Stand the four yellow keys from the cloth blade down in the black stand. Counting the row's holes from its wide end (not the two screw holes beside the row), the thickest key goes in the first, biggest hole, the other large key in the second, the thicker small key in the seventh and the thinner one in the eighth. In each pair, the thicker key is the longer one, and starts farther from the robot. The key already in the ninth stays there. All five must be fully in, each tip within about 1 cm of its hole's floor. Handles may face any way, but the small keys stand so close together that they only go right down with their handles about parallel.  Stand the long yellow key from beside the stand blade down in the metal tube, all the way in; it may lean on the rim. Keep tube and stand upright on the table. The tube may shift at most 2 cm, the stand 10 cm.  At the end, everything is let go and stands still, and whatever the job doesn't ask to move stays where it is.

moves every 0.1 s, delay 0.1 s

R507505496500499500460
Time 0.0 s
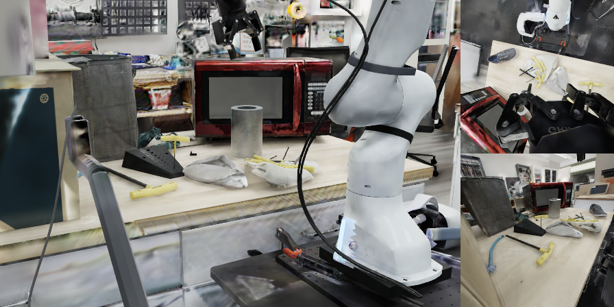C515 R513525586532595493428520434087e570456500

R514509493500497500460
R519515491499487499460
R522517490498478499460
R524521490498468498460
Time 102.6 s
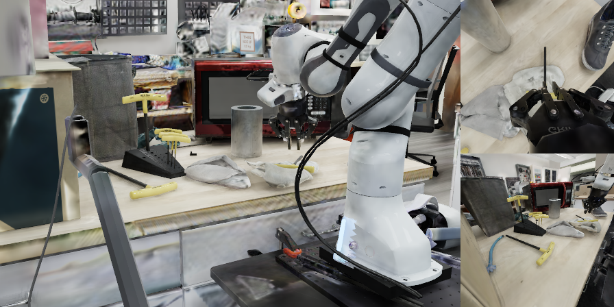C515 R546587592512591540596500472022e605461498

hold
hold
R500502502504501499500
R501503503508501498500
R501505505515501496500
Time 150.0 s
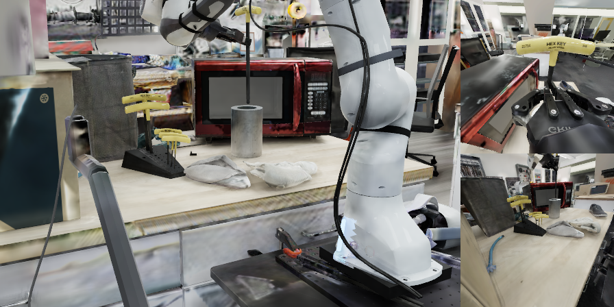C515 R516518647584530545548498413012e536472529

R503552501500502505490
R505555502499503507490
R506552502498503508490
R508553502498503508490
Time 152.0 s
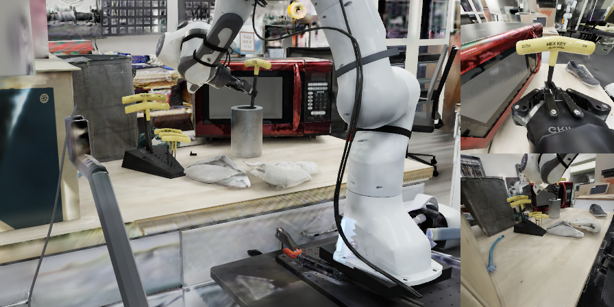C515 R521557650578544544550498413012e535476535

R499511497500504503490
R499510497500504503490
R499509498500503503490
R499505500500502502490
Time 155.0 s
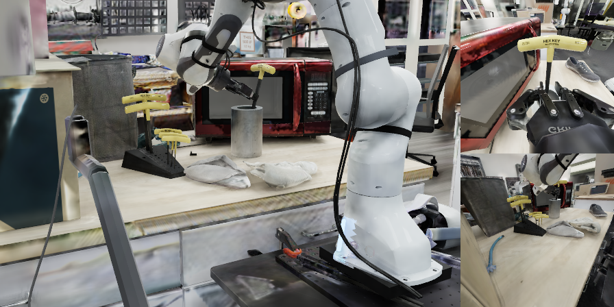C515 R521559650578546542547500412036e535477536

R477485485
R470479481
R465473479
R465468480
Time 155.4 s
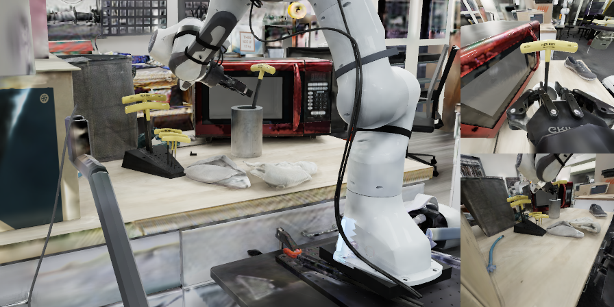C515 R515555647578546542547502411036e534477535

R467465481
R475471485
R481477489
R489487493
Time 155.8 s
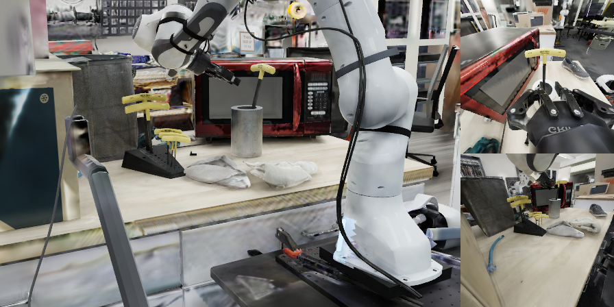C515 R505546642578546542547502412036e532477532

R494494496
R497498497
R497500498
R497500498
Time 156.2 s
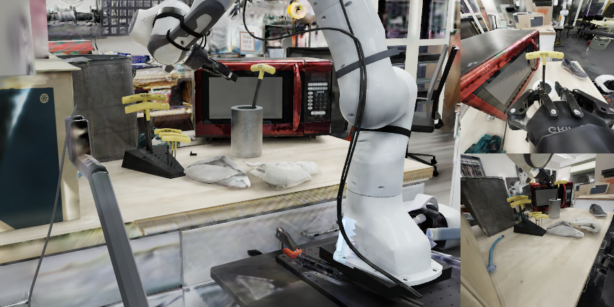C515 R504543641578547542547502412036e532477532

R497500498
R497500499
hold
hold
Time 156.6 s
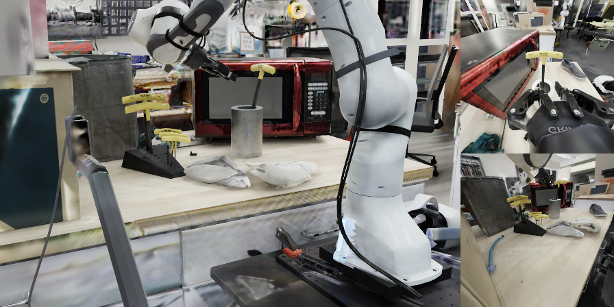C515 R504543640578547542547500412036e532477532

hold
hold
hold
hold
hold
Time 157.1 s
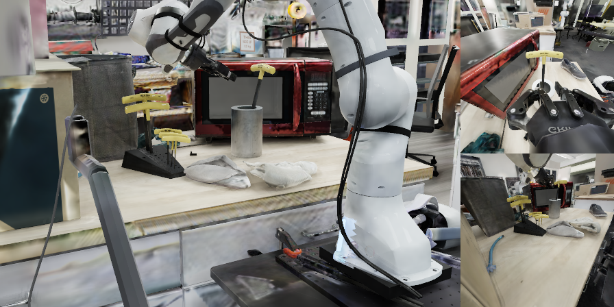C515 R503543640578547542547500412036e532477532

hold
hold
hold
hold
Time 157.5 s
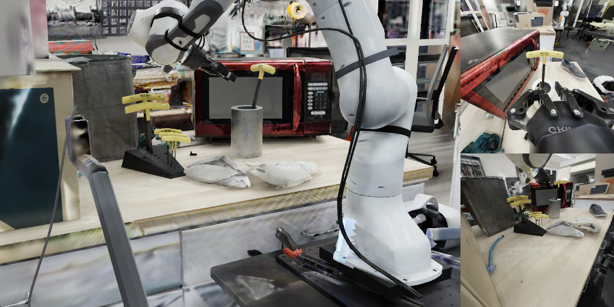C515 R503543640578546542547500412036e531477532

hold
hold
hold
hold
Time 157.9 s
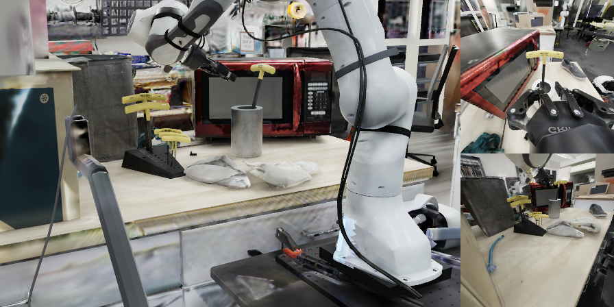C515 R503543640578546542547500412036e531477532

hold
hold
hold
hold
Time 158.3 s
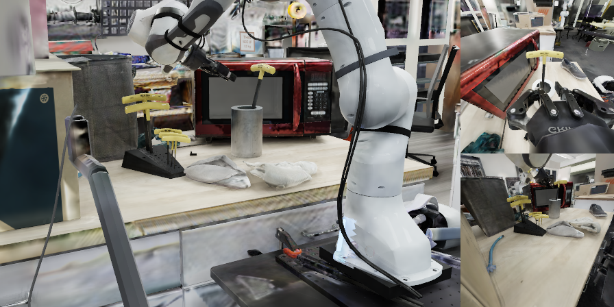C515 R503543640578546542547500412036e531477532

done
